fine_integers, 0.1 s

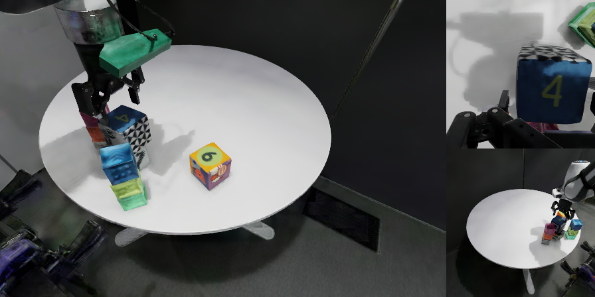R 483 -55 167, 0 0 -100, -100 -5 0, 84. Camera 247 -426 493, 61 29 -74, 50 -87 7
48325,-5541,16684,22718,-21694,-15,8391

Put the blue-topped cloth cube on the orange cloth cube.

48011,-5481,16749,22731,-21671,-63,8420
